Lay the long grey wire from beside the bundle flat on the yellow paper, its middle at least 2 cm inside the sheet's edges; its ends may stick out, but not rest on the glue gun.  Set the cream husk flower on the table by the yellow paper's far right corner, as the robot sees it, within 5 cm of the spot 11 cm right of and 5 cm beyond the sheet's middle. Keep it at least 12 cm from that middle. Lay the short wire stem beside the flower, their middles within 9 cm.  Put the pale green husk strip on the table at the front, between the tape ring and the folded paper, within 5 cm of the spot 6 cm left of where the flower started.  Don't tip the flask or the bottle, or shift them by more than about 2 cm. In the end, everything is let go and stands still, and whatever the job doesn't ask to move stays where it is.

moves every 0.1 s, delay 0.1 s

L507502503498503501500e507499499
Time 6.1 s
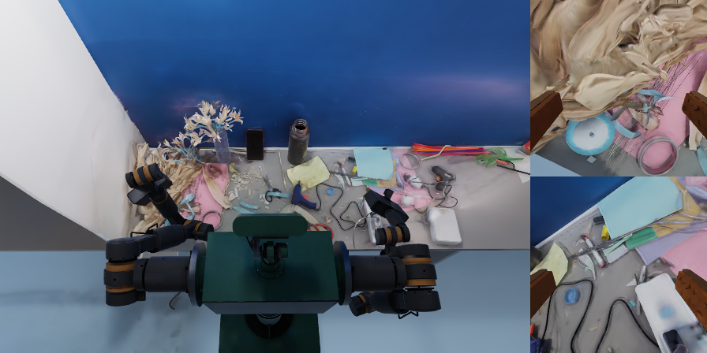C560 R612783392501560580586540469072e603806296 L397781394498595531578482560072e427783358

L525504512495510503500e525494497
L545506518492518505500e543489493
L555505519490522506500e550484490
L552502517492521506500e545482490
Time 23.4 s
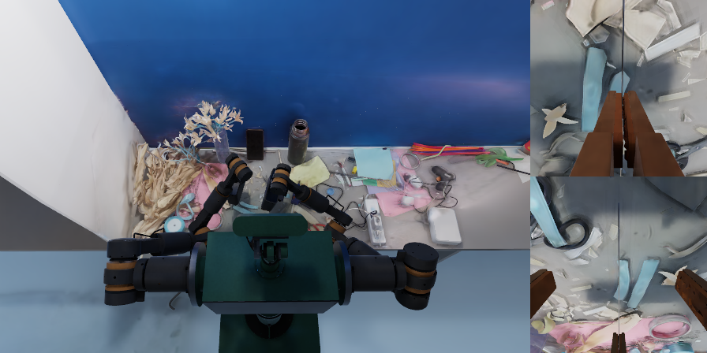C560 R503798392480598505475500403072e570775358 L473802399500600499525501597001e440783354

hold
hold
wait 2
R500502500500501500460
R500504499500501500460
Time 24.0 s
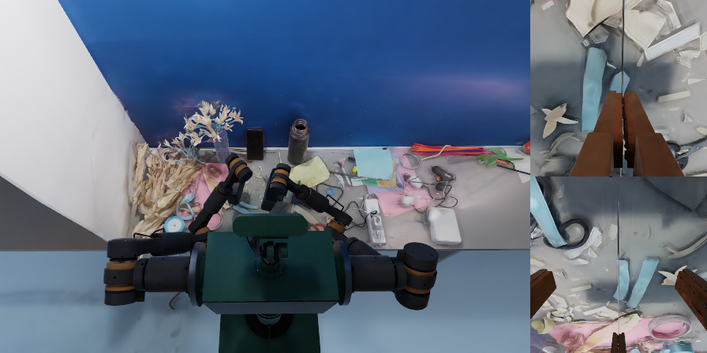C560 R503798392480598505475500403068e570775358 L473802399500600499525501597001e440783354

R500505499500500500460
R500505500500500500469
R500504500500501500481
R500503499500501500492
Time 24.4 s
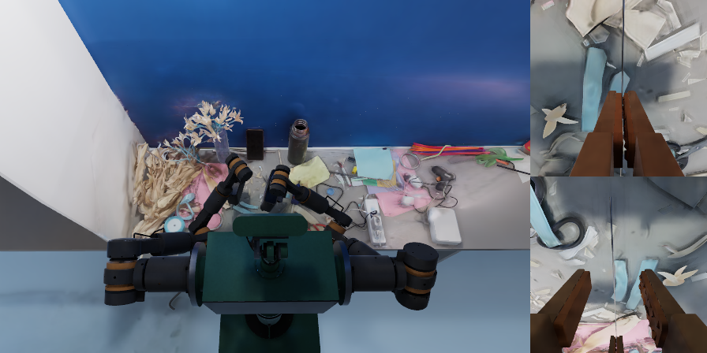C560 R502799392480598505475500403027e570776357 L473802399500600499525501597001e440783354

R500503499
R500503500
R500503500
R500502500
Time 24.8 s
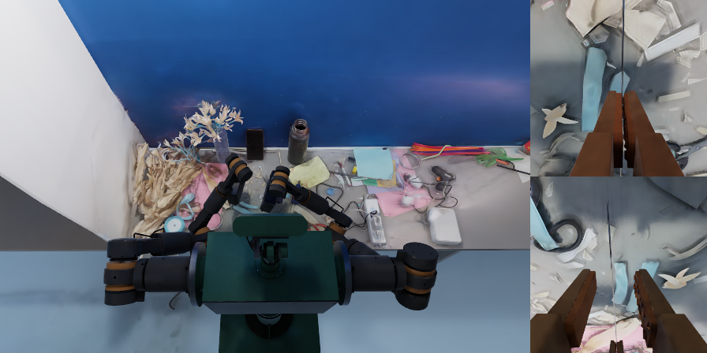C560 R502801391480598505474500403022e570776356 L473802399500600499525501597001e440783354

R500502500
R500503500
R500503500
R500502500
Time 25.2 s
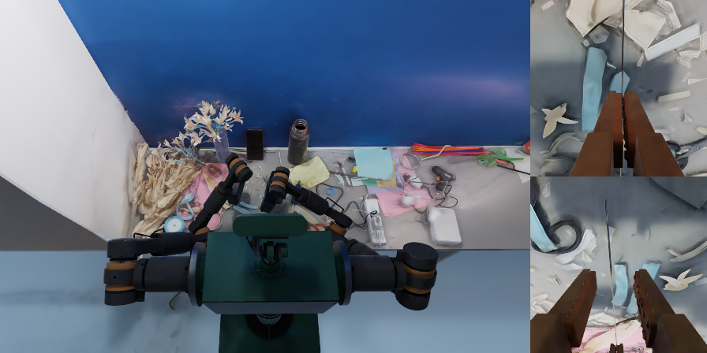C560 R502802391480598506474500403022e571777356 L473802399500600499525501597001e440783354

R501502500
R501502500
R500502500
R500503500
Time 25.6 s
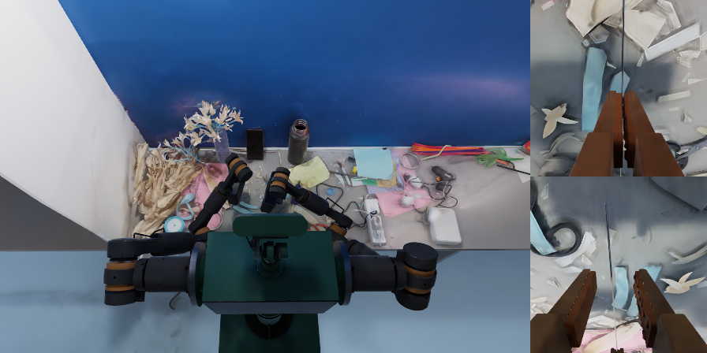C560 R502803391480598505474500404022e571777356 L473802399500600499525501597001e440783354

hold
R500500500500500500479
R500500500500500500479
R500500500500500500488
